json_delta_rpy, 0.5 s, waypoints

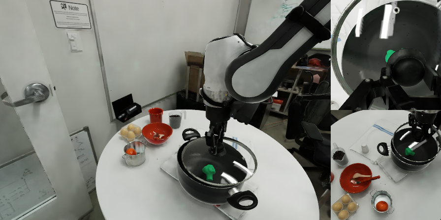R 560 60 173, -12 -2 -99, 4 100 -3, 47. Camera 454 509 533, 51 -73 -46, -81 -58 1

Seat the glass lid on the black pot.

{"arm": {"position": {"x": 25.9, "y": 5.7, "z": -8.8}, "rotation": {"roll": 1.1, "pitch": -2.8, "yaw": -0.4}, "grip": 0.08}}
